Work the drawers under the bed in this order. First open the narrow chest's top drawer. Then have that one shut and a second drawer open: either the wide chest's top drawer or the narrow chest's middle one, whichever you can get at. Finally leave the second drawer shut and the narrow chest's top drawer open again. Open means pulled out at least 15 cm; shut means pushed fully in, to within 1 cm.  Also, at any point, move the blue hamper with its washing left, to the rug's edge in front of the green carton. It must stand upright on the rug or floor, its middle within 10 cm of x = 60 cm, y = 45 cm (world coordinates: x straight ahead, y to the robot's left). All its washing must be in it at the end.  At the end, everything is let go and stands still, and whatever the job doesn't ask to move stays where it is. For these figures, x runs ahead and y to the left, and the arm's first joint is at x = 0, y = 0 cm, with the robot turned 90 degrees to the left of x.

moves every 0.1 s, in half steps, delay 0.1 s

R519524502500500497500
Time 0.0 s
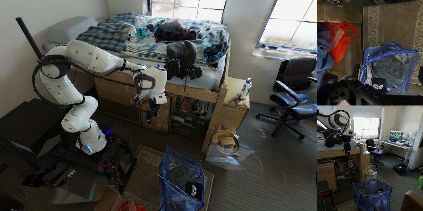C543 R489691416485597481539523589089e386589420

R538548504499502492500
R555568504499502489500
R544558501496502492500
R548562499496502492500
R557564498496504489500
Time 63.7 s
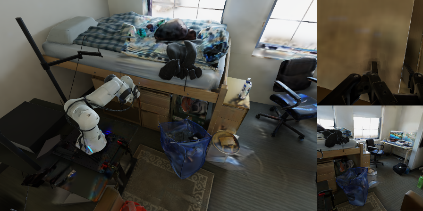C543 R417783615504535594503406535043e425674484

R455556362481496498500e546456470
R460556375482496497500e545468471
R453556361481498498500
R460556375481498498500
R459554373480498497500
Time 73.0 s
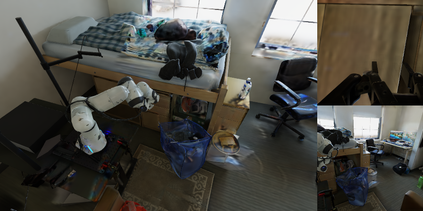C543 R474777584505532594501405532043e453665457

R549496469496496502500
R546496473495496504500
R547496485496496502500
R541498496
R518502499
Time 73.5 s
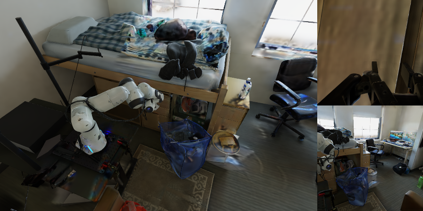C543 R485776581505533594500406533043e454665455

R501508506
R487512510496496505500
R482514517496496505500
R485514519
R487512520
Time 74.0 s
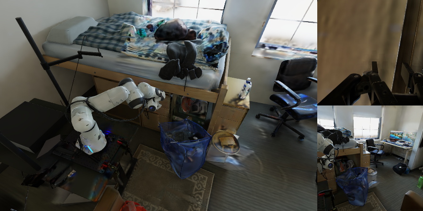C543 R490775583504533594501406533043e453667457

R490514520
R490514520
R489516517
R489516511
R489514511
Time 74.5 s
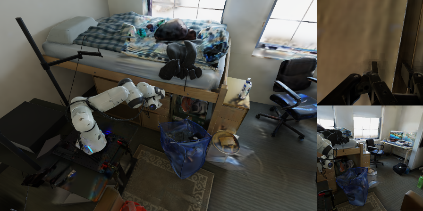C543 R491776587504534594501406534043e451670460

R489510511
R489508511
R487508510
R487506510
R485506509
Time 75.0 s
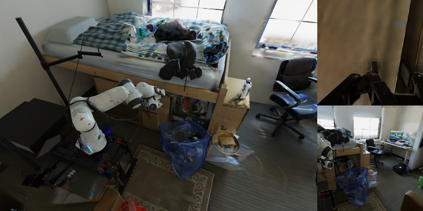C543 R492777589504534594501406534043e450671461

R485504506
R485504506
R485502506
R485502506
R485502506
R485502506
R485502506
R485502506
R485504506
R484506505
R484508505
R484510505
R484510505
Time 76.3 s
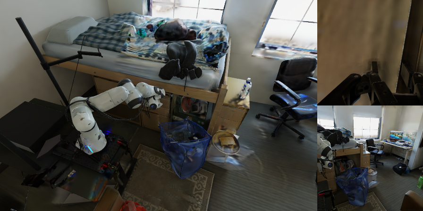C543 R492777589504534594501406534043e450672462

R484512505
R483512502
R481512498499498502500
R478518493496498502500
R477524487493498502500
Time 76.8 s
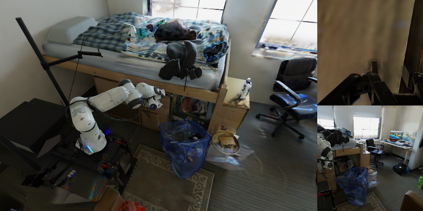C543 R492778589504535594501406535043e450672462

R473534479489498501500
R471544472486498502500
R470550467483498502500
R467556462480498503500
R460556447480498503500
R454556432480498503500
R445556407483498502500
R436556383483496502500
R426556360483496502500e534430446
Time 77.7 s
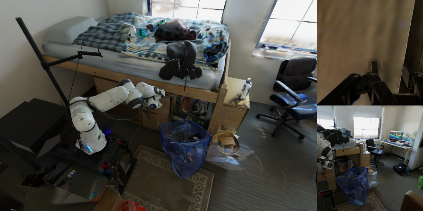C543 R492778587505536593502407536043e450671461

R432556372483496502500e528440454
R428556361483496502500
R435556382483496502500
R437556386484496501500
R432556375484496501500
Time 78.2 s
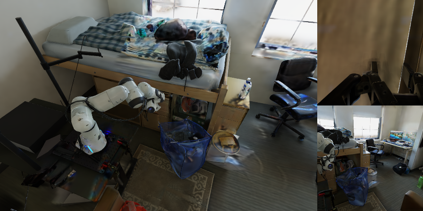C543 R487778576505536593502407536043e455663454

R426556360484496501500
R432556372484496501500
R432556372484496501500
R429556367483498502500
R436556383483498502500
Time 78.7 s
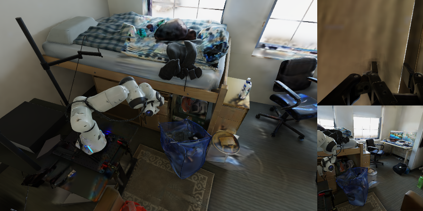C543 R484778567504536593501407536043e457659449

R433556377483498502500
R433556377484498501500
R435556382484498501500
R435554384484498501500
R437554388484498501500
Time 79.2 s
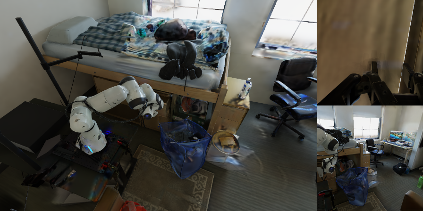C543 R480778557504536593502407535043e459655443

R439554395482498501500
R442554402482498501500
R445554407483498499500
R446554410484498501500
R446554410484500501500
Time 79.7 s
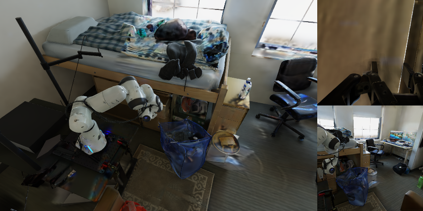C543 R478778552503536593502407536043e460652440

R446554410484500501500
R448554417484500501500
R450554421484500501500
R452554428484500501500
R454554432484500501500
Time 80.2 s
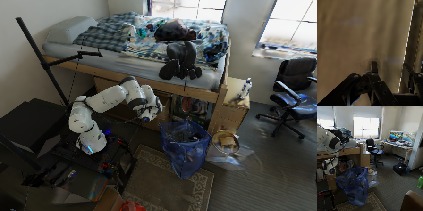C543 R477778549503536593502407536043e460651438

R454554432484500501500
R454554432484500501500
R454554432484500501500
R454554432484500501500
R454554432483500499500
R465534460493500500500
R474514488503500500500
R476504494
R480492500
R478478496
R476464489
R476440472503500500510
R480416454503500500510
R490390437503500500523
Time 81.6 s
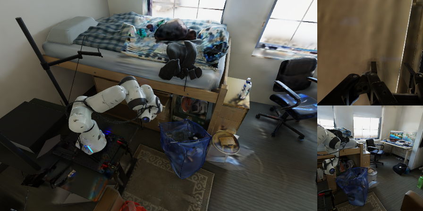C543 R477775549504535594501406535053e459648436

R497378419502498501515
R507368412500498503534
R513362411499496504524
R494396430499496504520
R473434446498496503514
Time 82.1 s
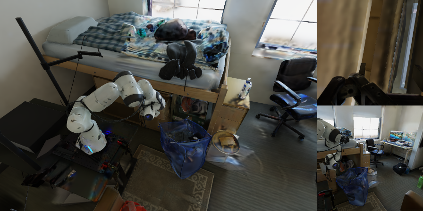C543 R488754540506533594500406533084e456635429

R452470463496496505505
R442490473498494506500
R447496477498496506500
R453496476499496504500
R461494478
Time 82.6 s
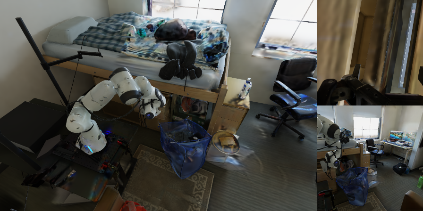C543 R487751538505534594500406534088e454629426

R469492481
R478494486
R486496492
R492500497
hold
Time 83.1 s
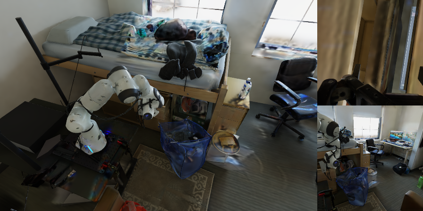C543 R482750535503534594501406534088e452626425

R502502504
R504502505
R504504505
R505504504
R505504504
R505504504
R505504504
R505504504
R502504504
R502504504
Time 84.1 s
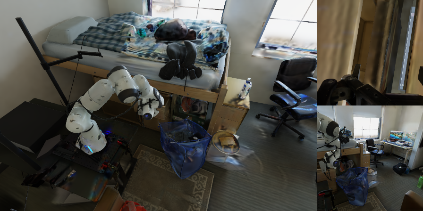C543 R482750535503534594501406534088e452626425

R500506503
R500506503
R499506502
R499504502
hold
hold
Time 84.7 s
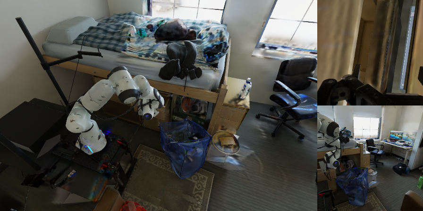C543 R482750535503534594502406534088e452627425

hold
hold
hold
hold
hold
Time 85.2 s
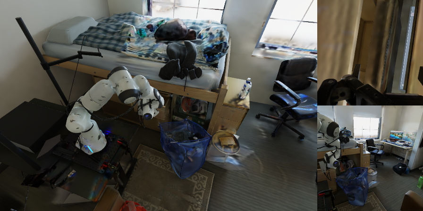C543 R482750535503534594502406534088e453627425

hold
hold
hold
hold
hold
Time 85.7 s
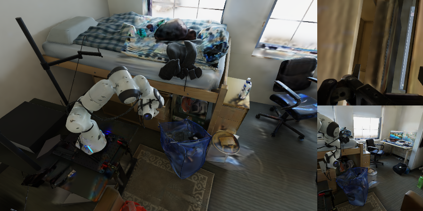C543 R482750535503534594502406534088e453627425

hold
hold
hold
